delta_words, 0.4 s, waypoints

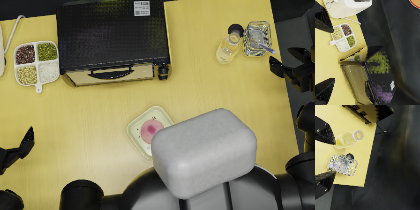R 369 1087 351, -31 68 67, 91 1 41, 57. L -394 1045 145, 22 57 80, 96 4 -29, 92. Camera 1339, 0 98 18, 100 0 0

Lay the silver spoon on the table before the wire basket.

R right 17 down 64 away 27 tipnear 15 ccw 2 tipright 8 close 12
